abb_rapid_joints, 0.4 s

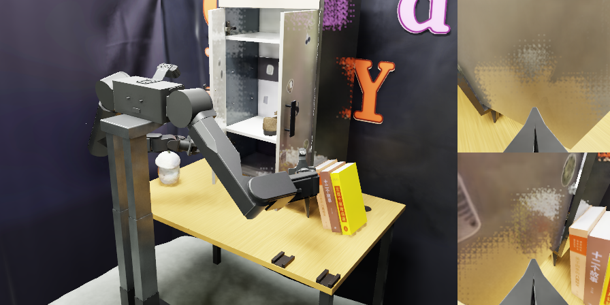R joints 5 50 -9 -79 -42 57 5, 395 -389 290, 71 66 -25, 68 -73 1, 0. L joints 12 -40 -49 114 35 16 -15, 399 99 279, 78 -57 -26, -59 -81 0, 0. Camera -984 -1206 952, 72 61 -34, 65 -76 0
T_ROB_R: MoveAbsJ [4.7,50.0,-8.9,-79.2,-41.6,56.5,4.6], vmax, fine, tool0;
T_ROB_R: g_MoveTo 0.0;
T_ROB_L: MoveAbsJ [12.4,-40.0,-49.0,113.7,35.2,15.9,-14.6], vmax, fine, tool0;
T_ROB_L: g_MoveTo 0.0;

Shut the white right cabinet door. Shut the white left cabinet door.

T_ROB_R: MoveAbsJ [5.4,46.7,-7.6,-84.0,-41.9,51.9,8.4], vmax, fine, tool0;
T_ROB_L: MoveAbsJ [12.7,-39.2,-49.3,113.4,34.7,16.1,-15.1], vmax, fine, tool0;
